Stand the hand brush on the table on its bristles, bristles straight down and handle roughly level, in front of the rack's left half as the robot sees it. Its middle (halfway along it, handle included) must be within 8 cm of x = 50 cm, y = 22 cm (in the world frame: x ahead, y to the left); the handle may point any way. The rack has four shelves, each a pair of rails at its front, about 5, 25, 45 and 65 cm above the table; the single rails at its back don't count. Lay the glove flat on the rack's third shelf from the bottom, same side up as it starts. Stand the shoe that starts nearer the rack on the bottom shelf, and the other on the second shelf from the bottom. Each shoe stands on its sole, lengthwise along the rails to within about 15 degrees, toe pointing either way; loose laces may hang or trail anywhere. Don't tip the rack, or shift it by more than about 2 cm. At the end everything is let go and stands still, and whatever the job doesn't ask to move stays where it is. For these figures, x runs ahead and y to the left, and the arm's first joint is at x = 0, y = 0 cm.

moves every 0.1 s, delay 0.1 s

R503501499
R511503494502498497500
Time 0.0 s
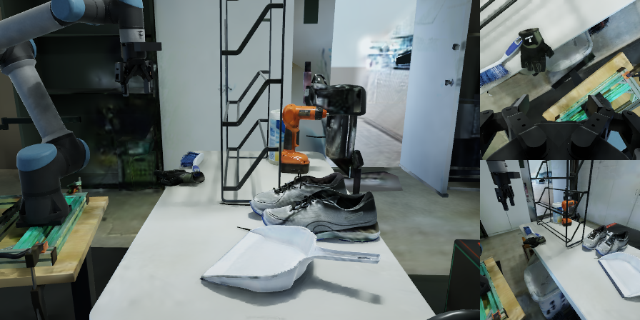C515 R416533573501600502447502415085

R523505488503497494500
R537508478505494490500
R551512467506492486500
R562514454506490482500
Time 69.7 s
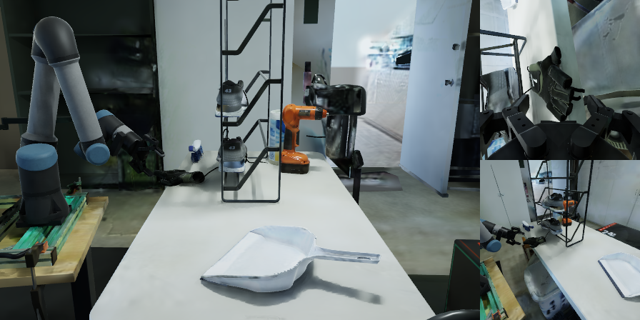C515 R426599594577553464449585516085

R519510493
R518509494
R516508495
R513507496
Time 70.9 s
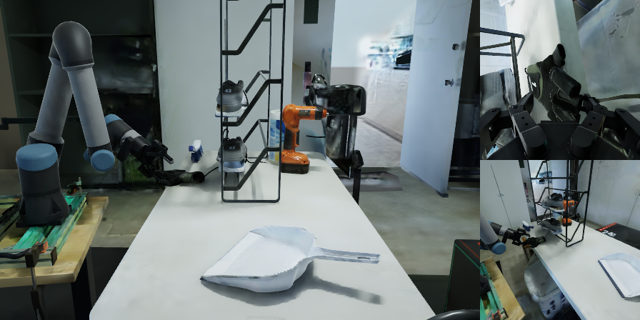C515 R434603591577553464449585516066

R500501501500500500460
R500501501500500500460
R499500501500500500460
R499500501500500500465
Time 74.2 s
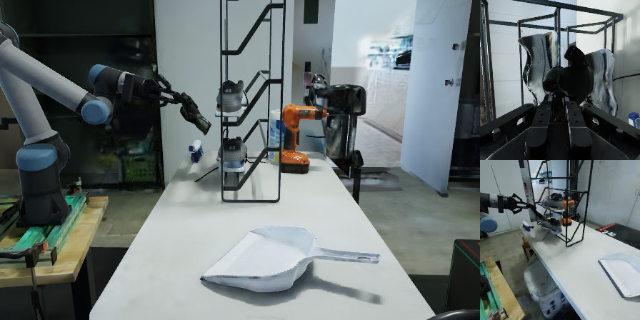C515 R446535593596524486476597501013

R493412527499496473490
R493413528499498470490
R492414529500499469490
R492414529500499468490
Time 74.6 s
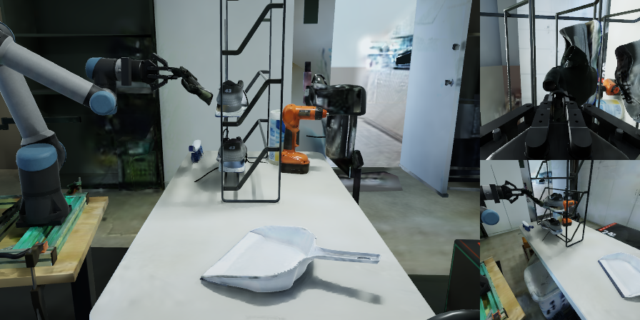C515 R445514600599502490498600500013

R492415529500500467490
R491415529500500467490
R491416529500500467490
R493437522501500475490
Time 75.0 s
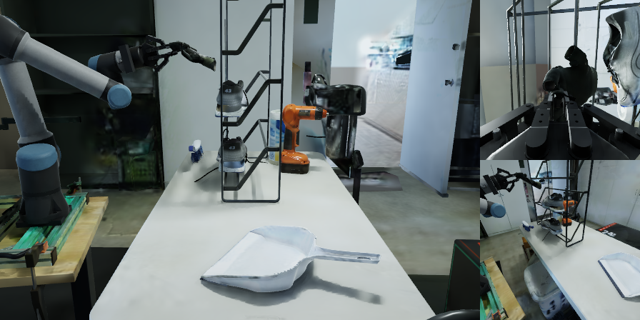C515 R443494607596475491525597500013

R495457515501500483490
R497476508501500490490
R498488504500500495490
R499494502
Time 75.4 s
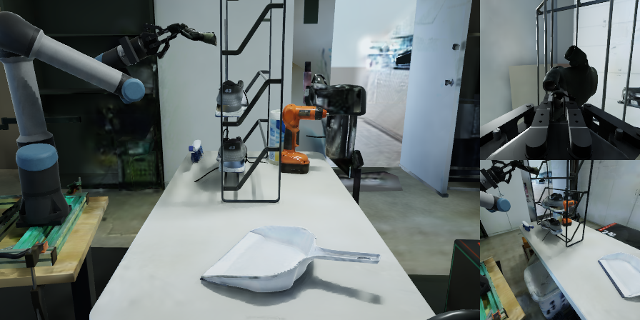C515 R442481611591460491541591500013

R499497501
hold
hold
hold
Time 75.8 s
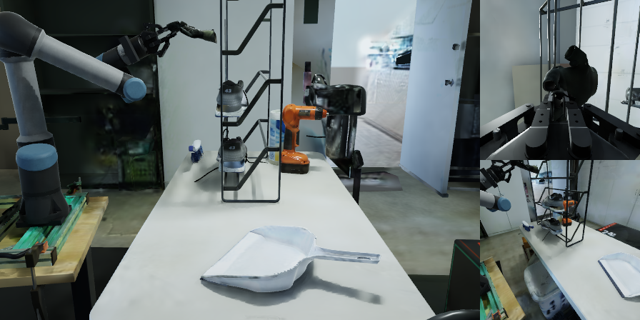C515 R441480612590458491542591500013

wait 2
R506501500
R512502500
R517503499
R521503499
R523504498
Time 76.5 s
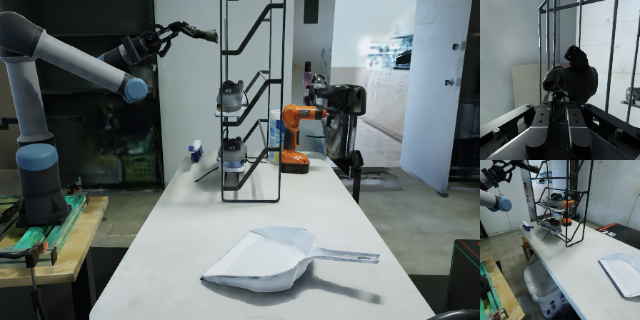C515 R443480612590458491542591500013

R523504498
R524504498
R524503498
R524503498
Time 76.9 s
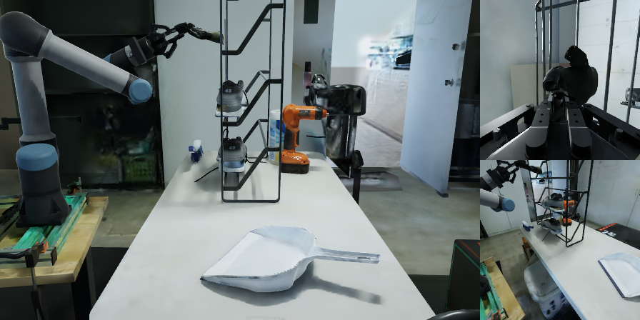C515 R449481612590458491542591500013

R524503498
R524503498
R524503498
R524503498
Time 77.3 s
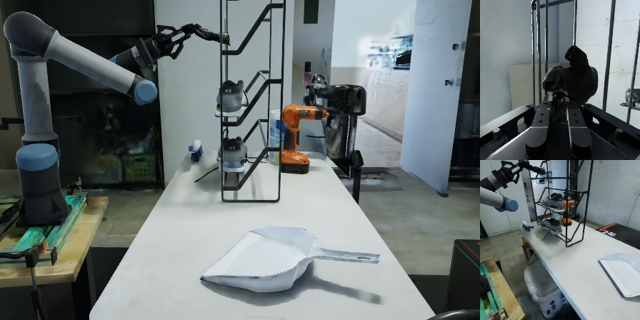C515 R454482612590458491542591500013

R524503498
R524503498
R524503498
R524504498
